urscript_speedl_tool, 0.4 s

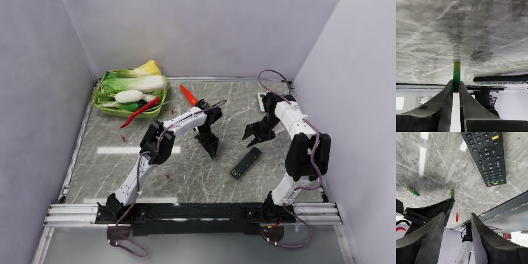R 241 830 465, -23 97 -9, 40 2 -92, 39. L 88 915 440, 20 93 -31, 88 -4 46, 9. Camera 953, 2 85 52, 100 -2 0

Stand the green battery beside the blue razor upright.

speedl(in_tool([0.000, 0.000, 0.000, 0.00, 0.00, 0.00]), a=5) # right
rq_move(141) # right
speedl(in_tool([-0.003, 0.000, 0.000, -0.01, -0.01, 0.01]), a=5) # left
rq_move(255) # left
